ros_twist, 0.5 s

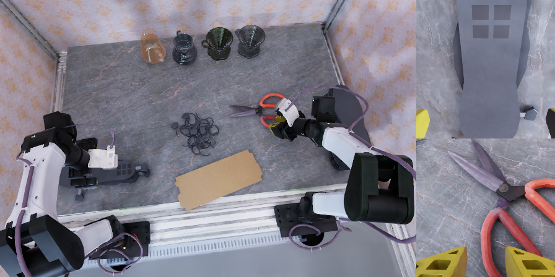R 309 -259 57, 49 53 -70, 70 -71 -5, 28. L 214 353 106, 1 0 -100, -100 -1 -1, 92. Camera -4 3 878, 33 -2 -94, -11 -99 -2

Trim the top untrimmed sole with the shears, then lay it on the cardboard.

right_twist: {linear: {x: 0.000, y: 0.001, z: 0.000}, angular: {x: 0.01, y: -0.01, z: -0.01}}
right_gripper: {position: 0.028}
left_twist: {linear: {x: 0.001, y: 0.001, z: 0.000}, angular: {x: 0.00, y: -0.01, z: -0.01}}
left_gripper: {position: 0.093}
